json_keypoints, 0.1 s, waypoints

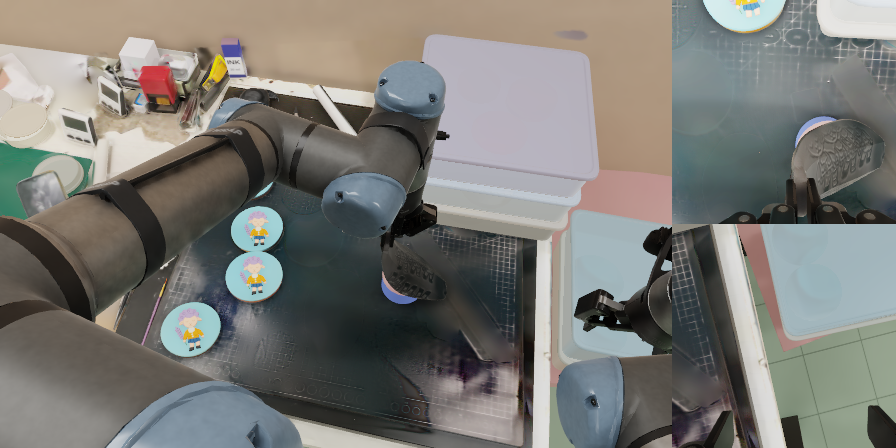R 350 -298 165, 18 -3 -98, -17 -99 0, 88. L 435 40 148, 0 0 -100, 12 -99 0, 10. Camera -6 10 875, 52 13 -85, 25 -97 0
{"right": {"points": [328.5, -295.0, 282.7, 358.6, -245.2, 164.8, 340.5, -351.2, 164.4]}, "left": {"points": [435.7, 40.2, 267.8, 437.1, 25.5, 147.7, 433.4, 55.2, 147.8]}}

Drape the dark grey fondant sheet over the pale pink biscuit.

{"right": {"points": [328.7, -294.8, 282.7, 358.4, -245.1, 164.6, 340.8, -351.3, 164.6]}, "left": {"points": [435.2, 52.9, 253.2, 436.5, 38.4, 133.1, 432.8, 67.8, 133.2]}}
